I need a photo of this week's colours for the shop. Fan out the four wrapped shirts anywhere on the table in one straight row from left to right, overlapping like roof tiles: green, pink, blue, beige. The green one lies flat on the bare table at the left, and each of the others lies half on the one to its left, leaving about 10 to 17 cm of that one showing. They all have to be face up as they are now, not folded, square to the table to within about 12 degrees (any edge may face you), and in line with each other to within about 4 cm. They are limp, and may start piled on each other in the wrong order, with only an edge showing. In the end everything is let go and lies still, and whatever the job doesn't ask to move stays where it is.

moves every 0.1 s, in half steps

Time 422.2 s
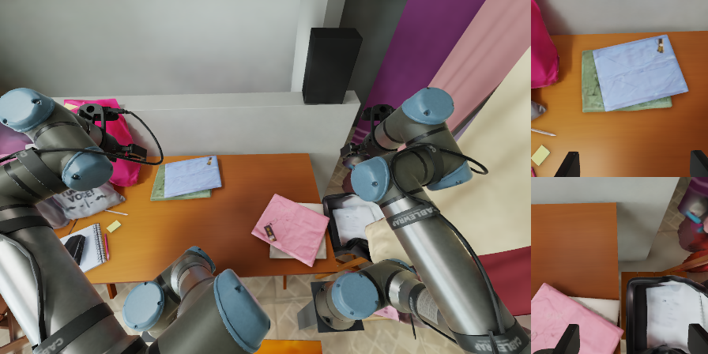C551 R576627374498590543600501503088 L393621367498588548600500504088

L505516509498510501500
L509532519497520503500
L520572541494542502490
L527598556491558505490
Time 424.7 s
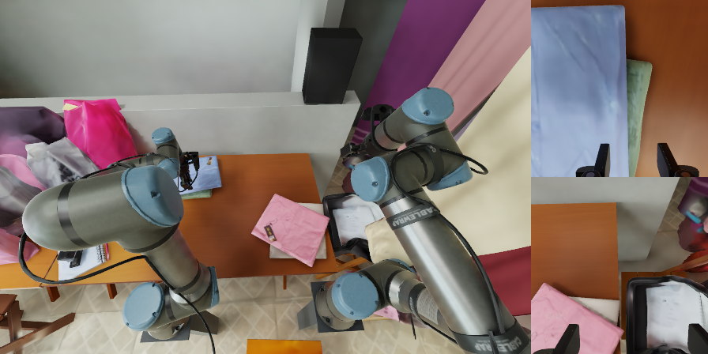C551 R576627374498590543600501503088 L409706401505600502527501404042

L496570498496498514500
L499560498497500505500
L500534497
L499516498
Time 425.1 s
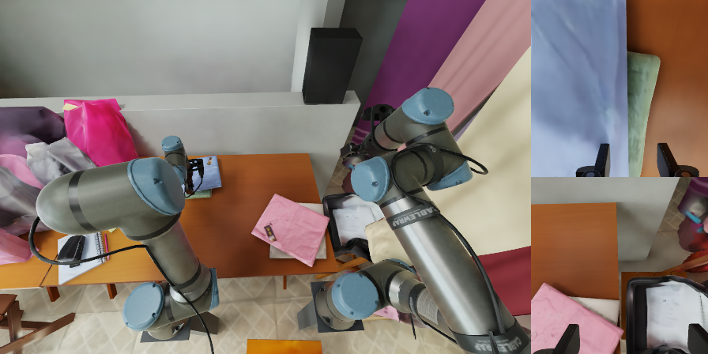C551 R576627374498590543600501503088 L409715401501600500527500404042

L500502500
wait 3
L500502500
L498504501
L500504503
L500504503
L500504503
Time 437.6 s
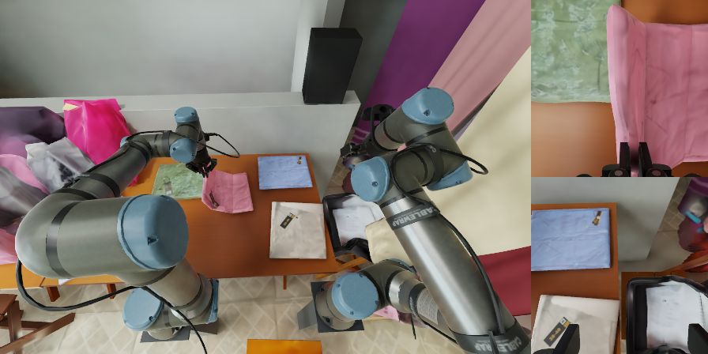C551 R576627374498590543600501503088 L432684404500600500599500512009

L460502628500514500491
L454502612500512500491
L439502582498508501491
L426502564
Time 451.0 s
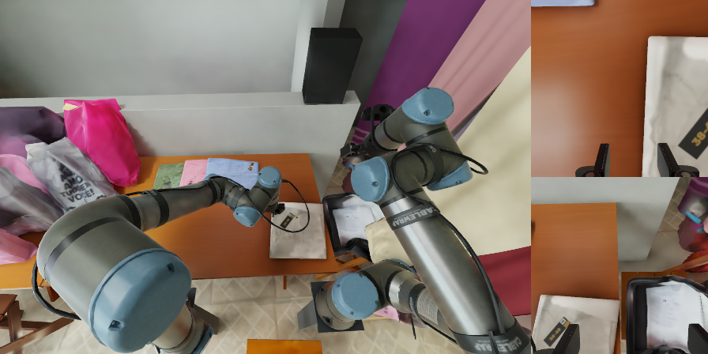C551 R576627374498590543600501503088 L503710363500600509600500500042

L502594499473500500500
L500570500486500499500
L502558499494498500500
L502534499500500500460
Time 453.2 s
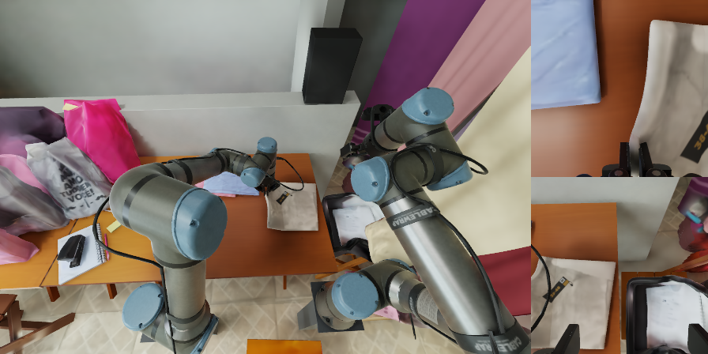C551 R576627374498590543600501503088 L500710397500600500600500502009

L466466628500498500491
L457480630
L447488615500496500491
L441486599
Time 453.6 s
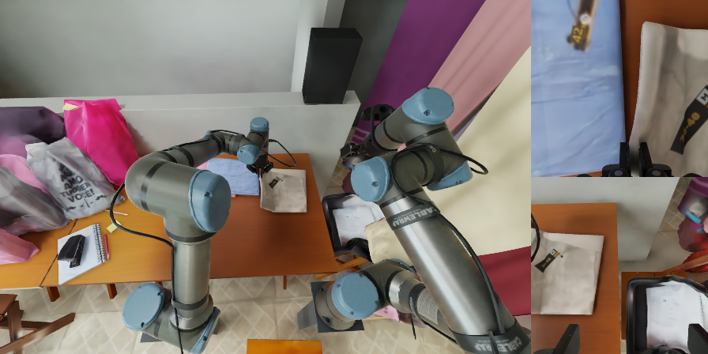C551 R576627374498590543600501503088 L492706420500600500600500503009

L428488579500496500491
L419494571500496500491
L411504551
L409512539500496500491
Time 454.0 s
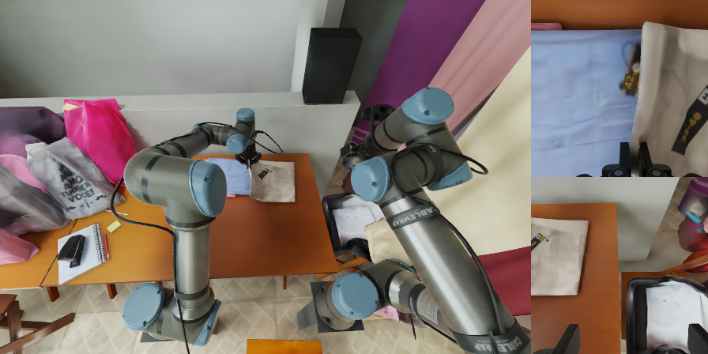C551 R576627374498590543600501503088 L477705432500600500600500505009

L399516521
L390516514
L403512505
L425506502
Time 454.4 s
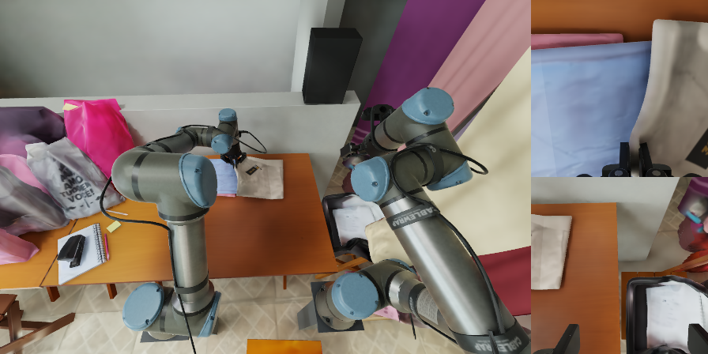C551 R576627374498590543600501503088 L459708435500600500600500506009

L462502499
L485500498
hold
hold
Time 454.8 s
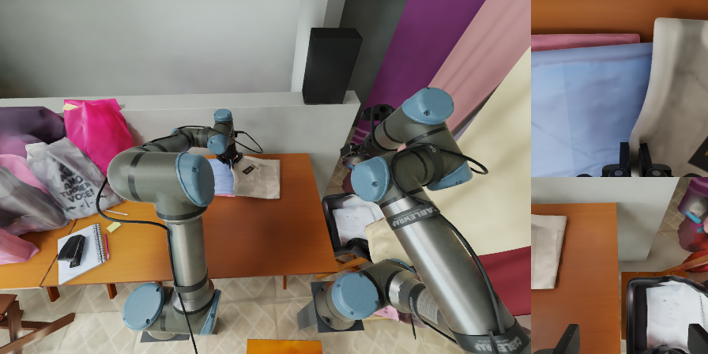C551 R576627374498590543600501503088 L455708435500600500600500506009

L500498500500498500533
L500496500500498500533
L500478500500500500538
L500458500500500500527
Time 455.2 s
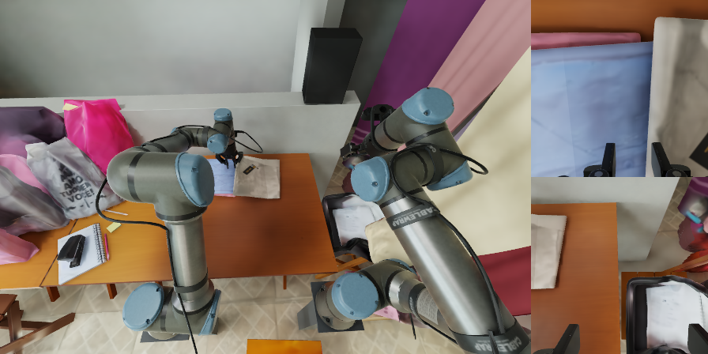C551 R576627374498590543600501503088 L455706434500600500600500507039

L500416500500500500526
L498388501500500500513
L500362503500500500525
L500356503500500500514
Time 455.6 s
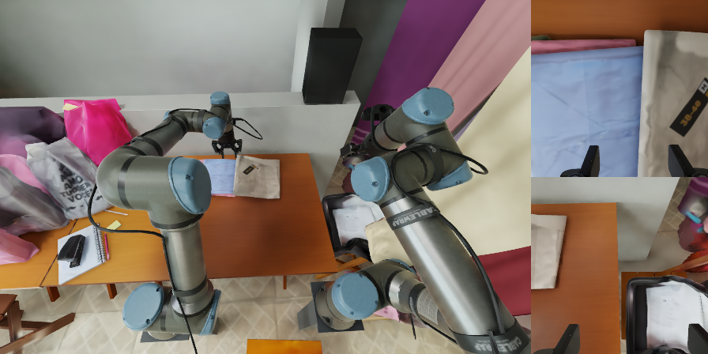C551 R576627374498590543600501503088 L455686434500600500600500507065

L498362501502500499524
L498370501502500499512
L498406501500500500515
L500432503500500500505
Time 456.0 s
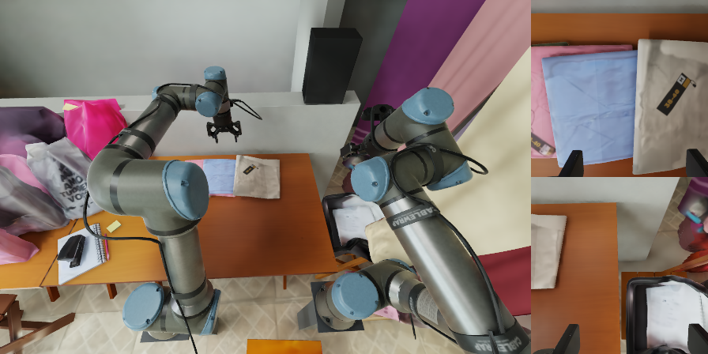C551 R576627374498590543600501503088 L455664435500600500600500507085

L500472500500500500505
L502488499
hold
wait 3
L500518500500500500495
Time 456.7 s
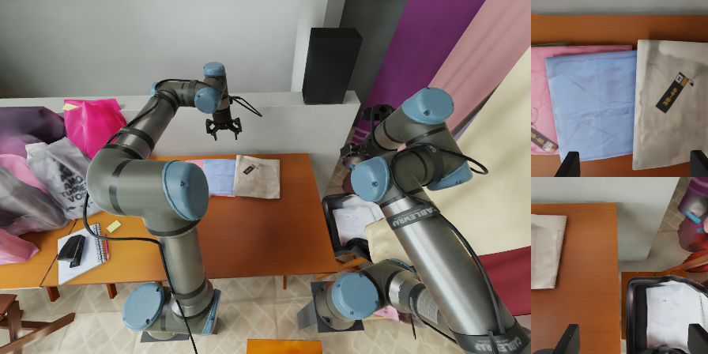C551 R576627374498590543600501503088 L455662434500600500600500507087

L500536500500500500495
L498574501500500500485
L498600501500500500489
L497626500500500500477
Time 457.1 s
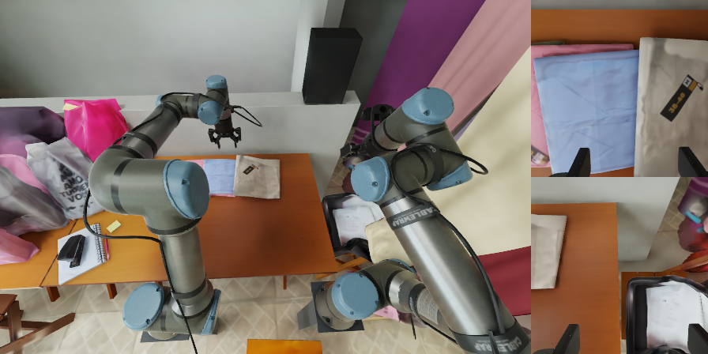C551 R576627374498590543600501503088 L455676435500600500600500507072

L497632500500500500486
L497636500500500500475
L497634500500500500487
L499610498498500501483
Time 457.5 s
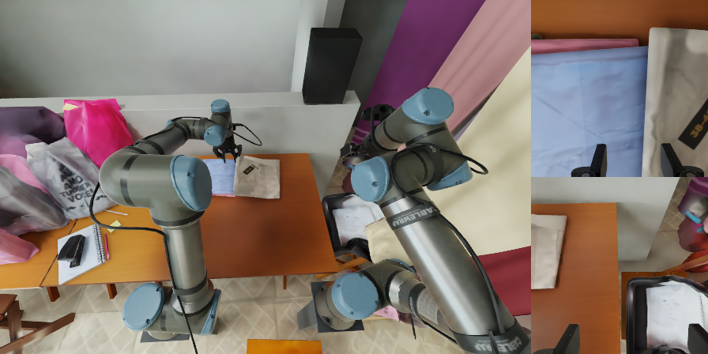C551 R576627374498590543600501503088 L455700434500600501600499507047

L499590498498500501495
L500564500500500500495
L500556500
L500532500
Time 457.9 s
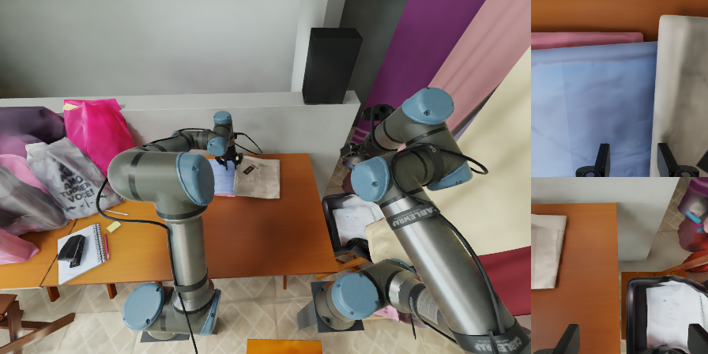C551 R576627374498590543600501503088 L455710434500600501600500507042

L500516500
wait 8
L497502500
L496502501
L494504500
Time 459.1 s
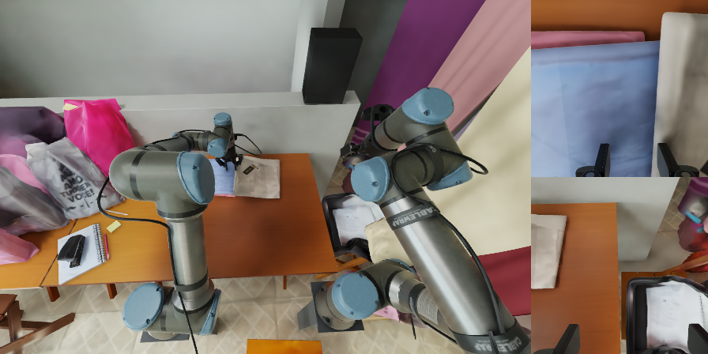C551 R576627374498590543600501503088 L455712434501600501600499507042

L494504500
L493504498
L493504498
L493506498
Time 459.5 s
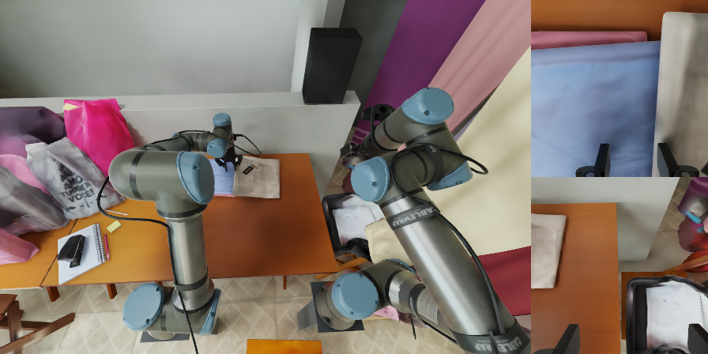C551 R576627374498590543600501503088 L454713434501600501600499507042

L493504498
L493506498
L500500500
L500500500
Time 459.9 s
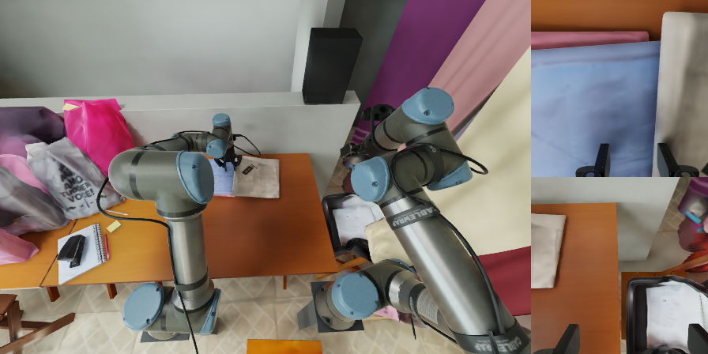C551 R576627374498590543600501503088 L453713435501600501600499507042

hold
hold
L499504498500500500460
L499508498500500500460
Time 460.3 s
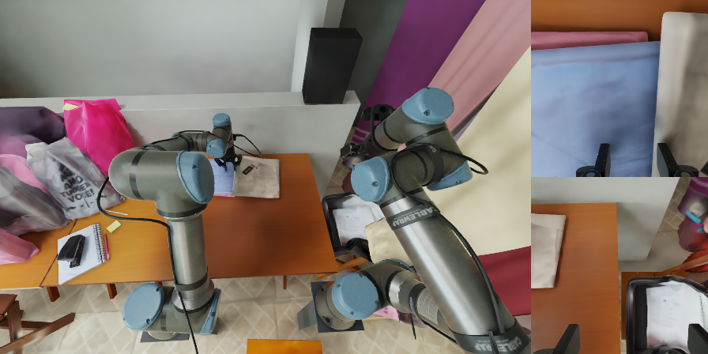C551 R576627374498590543600501503088 L454713435501600501600499507033

L499508498500500500460
L497506497500500500475
L499506496500500500486
L499506496498500501490
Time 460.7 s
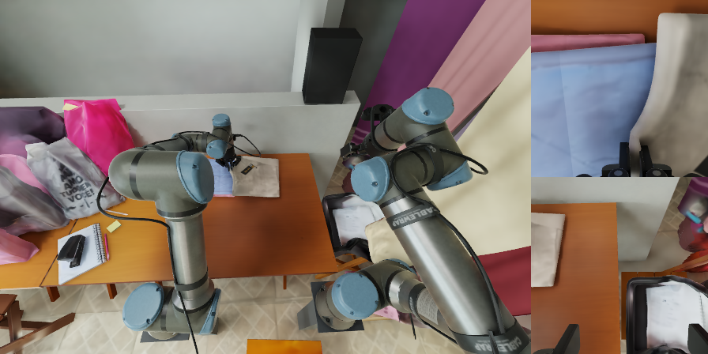C551 R576627374498590543600501503088 L453714435501600502600499507010

L500504497497500500490
L500502497497500500490
L502504496
L499504496
